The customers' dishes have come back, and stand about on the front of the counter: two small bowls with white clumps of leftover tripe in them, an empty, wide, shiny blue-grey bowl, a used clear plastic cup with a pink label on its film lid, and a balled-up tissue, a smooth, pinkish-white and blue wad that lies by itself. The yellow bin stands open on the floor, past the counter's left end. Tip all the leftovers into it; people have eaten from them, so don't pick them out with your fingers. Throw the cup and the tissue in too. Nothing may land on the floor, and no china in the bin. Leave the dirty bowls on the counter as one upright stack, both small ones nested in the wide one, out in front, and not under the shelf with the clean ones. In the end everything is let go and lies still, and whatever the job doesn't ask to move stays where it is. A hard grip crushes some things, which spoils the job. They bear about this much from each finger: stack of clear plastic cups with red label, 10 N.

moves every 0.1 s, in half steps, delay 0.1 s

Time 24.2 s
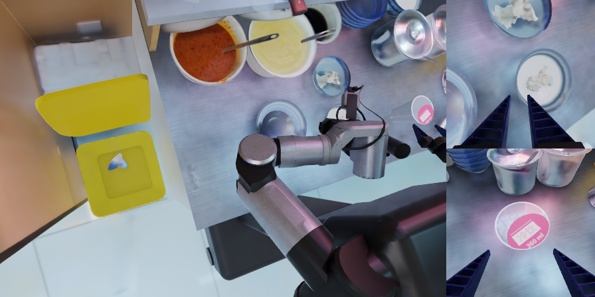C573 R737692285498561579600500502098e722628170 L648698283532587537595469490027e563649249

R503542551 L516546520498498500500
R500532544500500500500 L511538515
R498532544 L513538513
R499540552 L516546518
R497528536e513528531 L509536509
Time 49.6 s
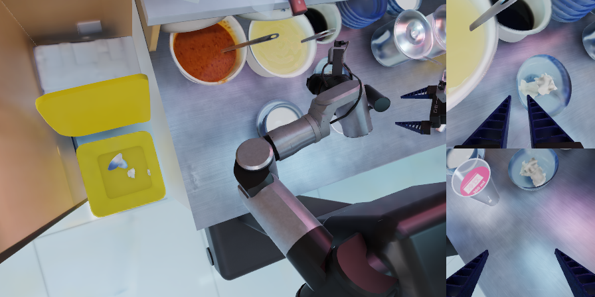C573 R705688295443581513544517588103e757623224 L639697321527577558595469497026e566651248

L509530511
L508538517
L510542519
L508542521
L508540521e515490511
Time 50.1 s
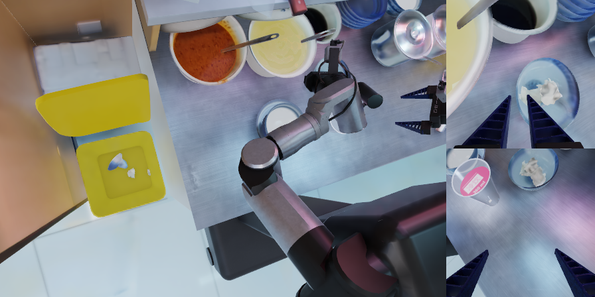C573 R705688295443581513544517588103e757623224 L642704325527577558595468497026e569652248

L508538521e515488515
L503522512502500502474
L502510502500500502474
L502500500500500500486
hold
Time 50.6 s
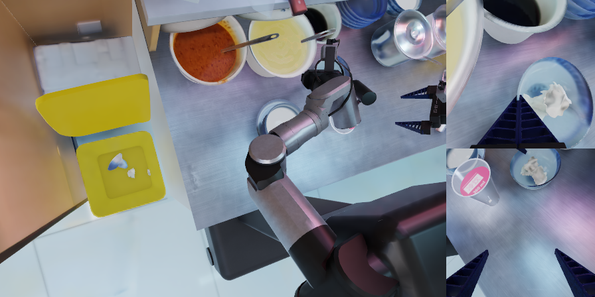C573 R705688295443581513544517588103e757623224 L643710328527577558595469497003e572651250

hold
hold
L500478498
L500454498
L494416495
L489392489504504498498
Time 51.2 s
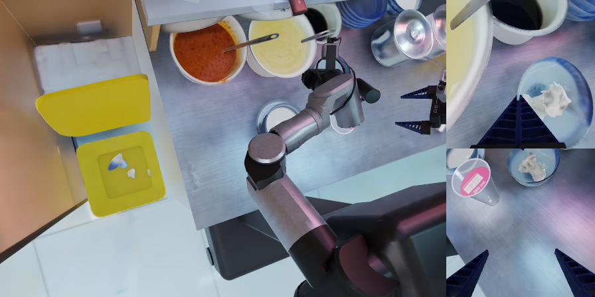C573 R705688295443581513544517588103e757623224 L641706327525578557595470499003e570649250

L472404481504508498498
L462426472504510496498e434472496
L451446467502510498498
L453454466502510498498
L455458466502508498498
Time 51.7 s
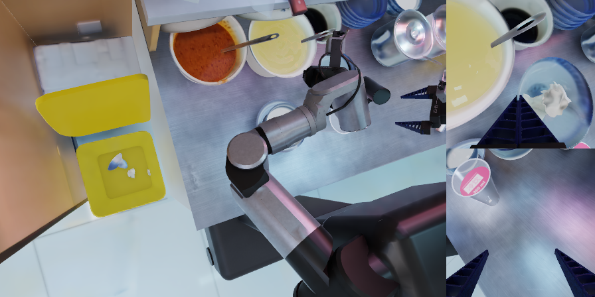C573 R705688295443581513544517588103e757623224 L630688321529578556595470494003e556643250

L451464465502508500498
L451464465502510498498
L451466465502510498498
L451466465504508498498
L449468463502508498498e448490453
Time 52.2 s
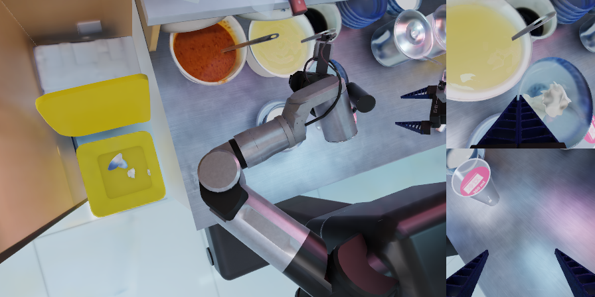C573 R705688295443581513544517588103e757623224 L616681313532578554594470488003e540638242

L449472463502510498498e450488449
L447474465502508498498
L445476463502508498498
L447478463502508500498
L447482463502508500498
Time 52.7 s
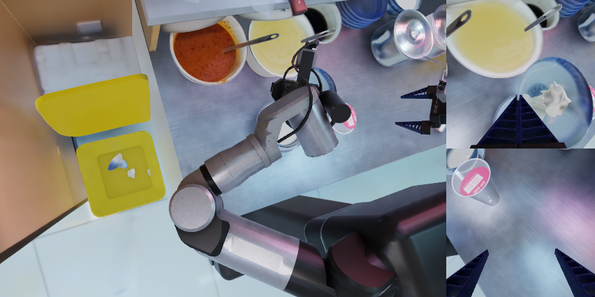C573 R705688295443581513544517588103e757623224 L601676304536578552593469481003e527633228

L447482463502510498498
L449486467502508498498
L468490479
L478494482502504500498
L480492480502506500498
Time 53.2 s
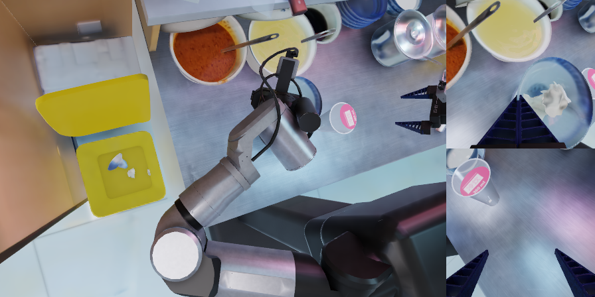C573 R705688295443581513544517588103e757623224 L588673296539577550592469476003e519625214

L476494482
L483494484502504500498
L489496487
L493494489500504498498
L495494489
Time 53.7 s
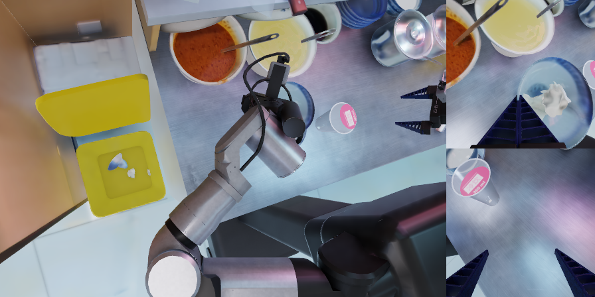C573 R705688295443581513544517588103e757623224 L583673293540577549592470474003e516621207

L490496495
L492498497
L492498497502502500498
L490496495
L494496497
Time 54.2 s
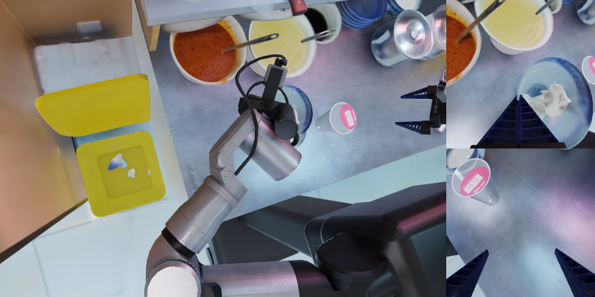C573 R705688295443581513544517588103e757623224 L581672291541577549591469472003e516618205

hold
L502498502
L502498502
L502498502
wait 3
L486502501
L472506499
L446514499
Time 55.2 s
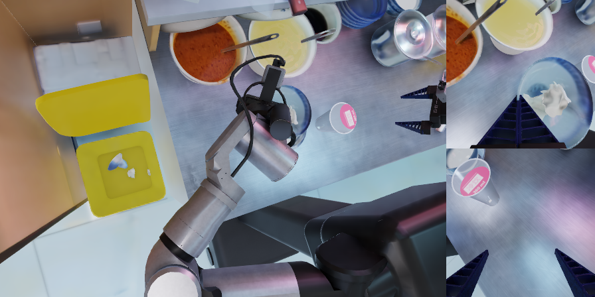C573 R705688295443581513544517588103e757623224 L579672291542577549591469471003e515617202

L432516498498496500498
L424518497498494500498
L424518493
L425518489498494500498
L425518487498492500498
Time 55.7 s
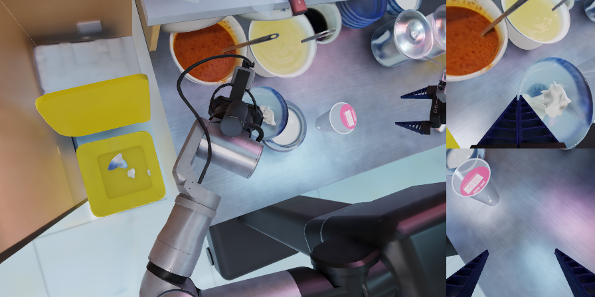C573 R705688295443581513544517588103e757623224 L563676289541577549591469472003e515613195

L427516483
L425516481498494502498
L427516481498494502498
L430516475
L430518473498494500498
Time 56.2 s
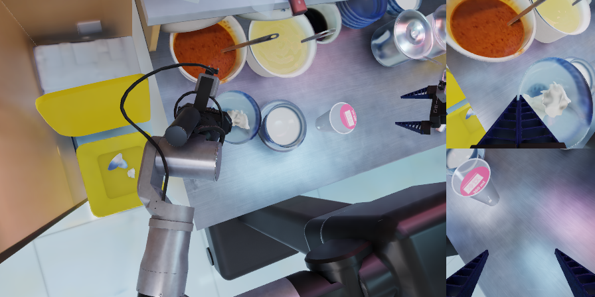C573 R705688295443581513544517588103e757623224 L543680285539577550592469475003e515612187

L430518473498492500498
L432516472498494498498
L433516470500494498498
L435516468500492500498
L435516466498492500498
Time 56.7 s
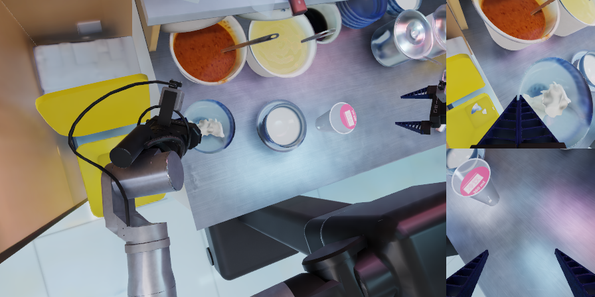C573 R705688295443581513544517588103e757623224 L526684278537577553593469480003e517615181

L435516466498494502498
L435516466498494502498
L437512464498494504498
L435510464497492508498
L437508464497494510498
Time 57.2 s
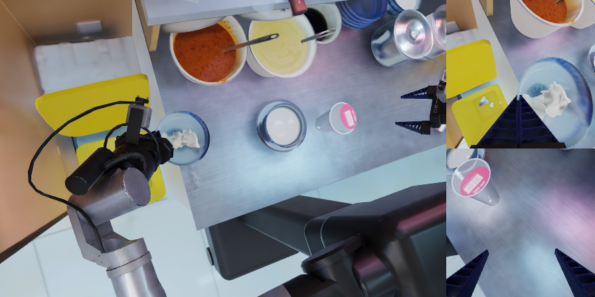C573 R705688295443581513544517588103e757623224 L512687270532578553595472484003e518617178

L437508462497494512498
L435506462497492514498
L437506460497492516498
L437506462496492520498
L435506460496492520498
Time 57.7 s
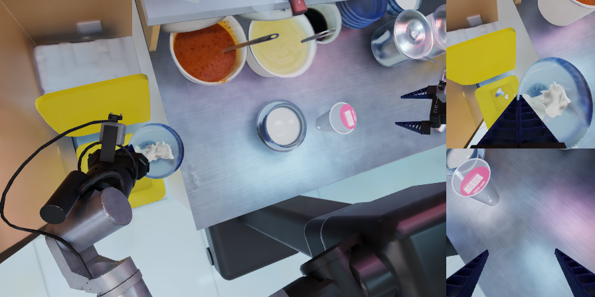C573 R705688295443581513544517588103e757623224 L495688261519583553598484491003e519615174

L439504462494494520498
L439504464494492522498e503480484
L437504464494492526498
L441508462491494527498
L445510467491494527498
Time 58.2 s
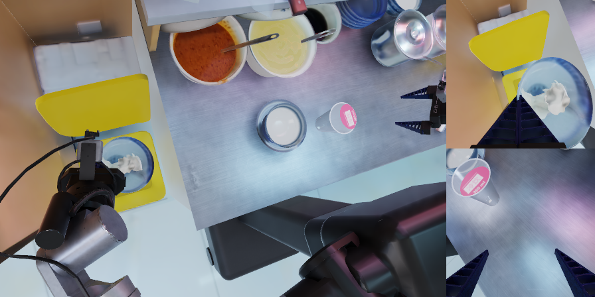C573 R705688295443581513544517588103e757623224 L478690251497587550600505499003e521612169

L444512473489492531498
L444514475487492533498
L454514478487496533498
L456514476487498535498
L468510481487502535498
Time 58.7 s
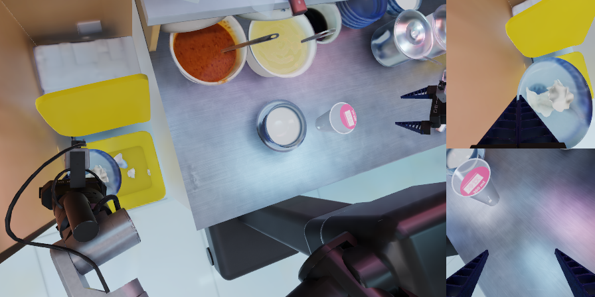C573 R705688295443581513544517588103e757623224 L460692243463584539592538506003e521608168

L475508484485504535498
L487508489485504535498
L495508493487502535498
L506506503487504535498
L511506507487504535498
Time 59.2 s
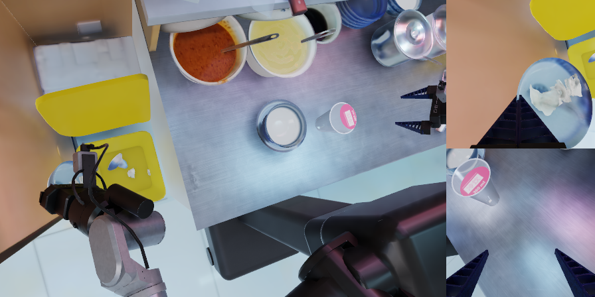C573 R705688295443581513544517588103e757623224 L454693238439573529577564499003e522612167

L521506512489504535498
L527508513489502535498
L537508517487502535498
L542508522487502535498
L548510525489504535498
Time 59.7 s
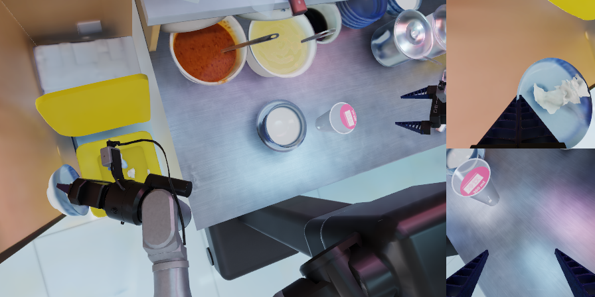C573 R705688295443581513544517588103e757623224 L457694239417552521551585489003e525629169

L550510523489502535498
L548512521487500535498
L539510516487500533498
L525508510492502521498
L520506506492500517498
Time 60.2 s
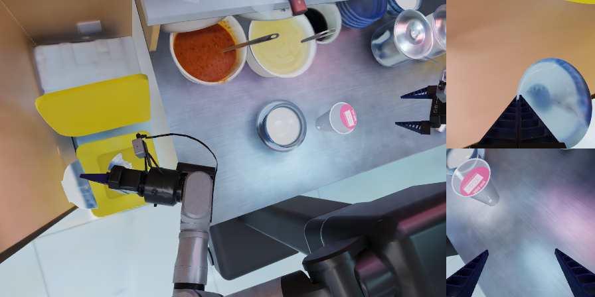C573 R705688295443581513544517588103e757623224 L469697244406527519523595479003e532647177

L520502506494500520498
L519506508494500518498
L514502503495500516498
L512500503495500514498
L510502503495500512498
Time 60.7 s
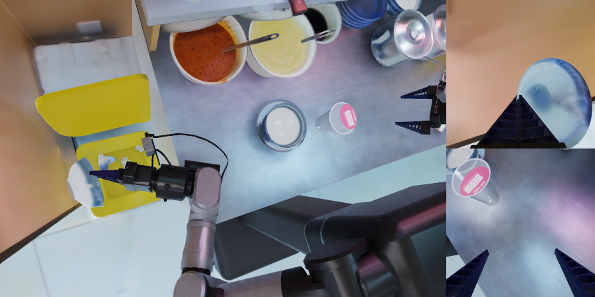C573 R705688295443581513544517588103e757623224 L473698245403515518510596474003e537654181

L510502505497500512498
L512500503497500512498e528526507
L510498503497500510498e528524503
L502500496497498506498
L496496496
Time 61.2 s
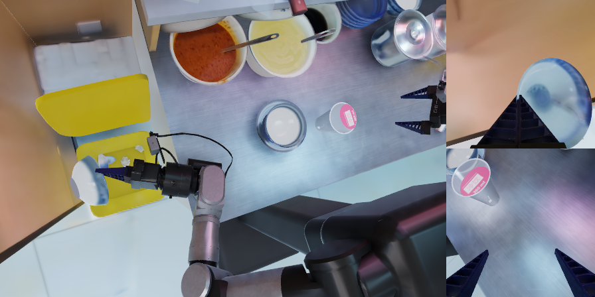C573 R705688295443581513544517588103e757623224 L476699246402508518502596471003e541659183

L498496500
L500494500
L500494500
hold
hold
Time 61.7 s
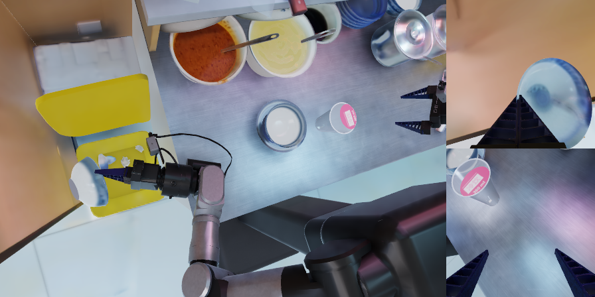C573 R705688295443581513544517588103e757623224 L476699246402507517501596471003e542659183

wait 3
L509492511505502492498
L516486520507504485498
L531476535514506475498
L542470544517508467498
L550466549519510464498e500492480
L552464545517510463498e504498482
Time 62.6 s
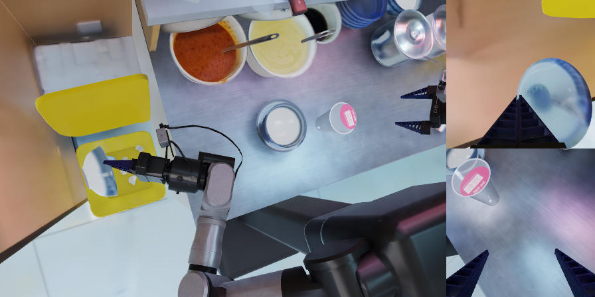C573 R705688295443581513544517588103e757623224 L482694253405524523519596478003e539656181

L554468543517510463498
L554466545517510463498
L556468541517510463498
L558466542517510465498
L560468542515510465498e507510509
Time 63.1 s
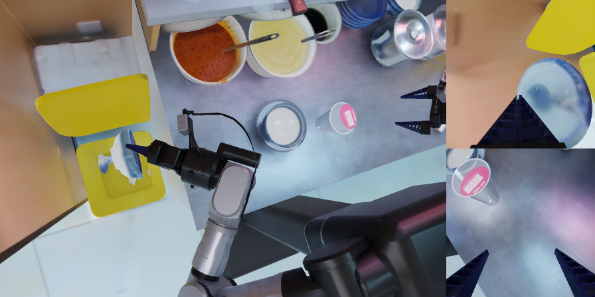C573 R705688295443581513544517588103e757623224 L496688263420550534548587487003e539655179

L562470542515510465498e511514513
L565472538515510463498
L565472534515512465498
L565474532515510467498
L567478530511510467498
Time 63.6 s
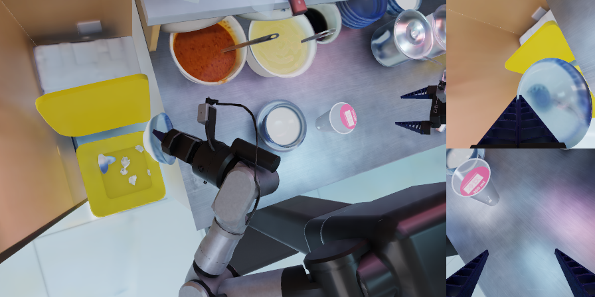C573 R705688295443581513544517588103e757623224 L514682272445569548575566490003e540657184

L570480529511510467498
L568480526511510467498
L570484525509508467498e482490516
L570484525509508469498e474482516
L570488521507510472498
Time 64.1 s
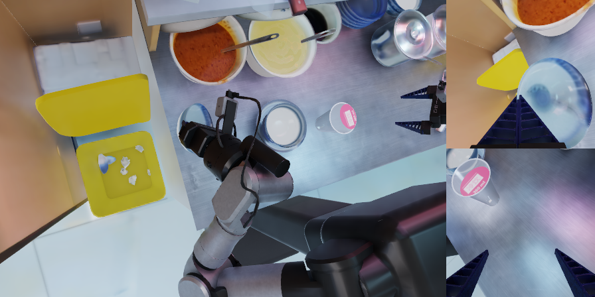C573 R705688295443581513544517588103e757623224 L530680277470578555589544488003e539658188

L575490519507508470498
L575492517505508470498e485486511
L575494515505508472498e474476504
L573498513502506474498
L579500511501506472498
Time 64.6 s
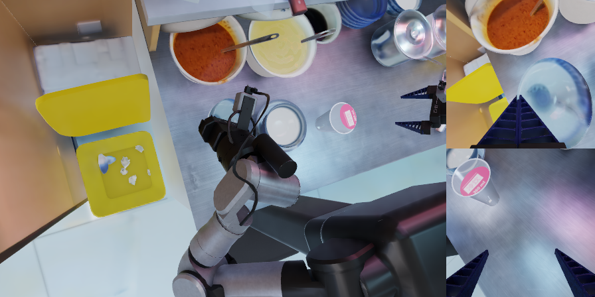C573 R705688295443581513544517588103e757623224 L548679281493581559596520483003e536656191

L577500511502506474498e489490509
L575504509500504474498e482484504
L574510505498504476498
L575508509498504476498
L575508509496502476498e502504520
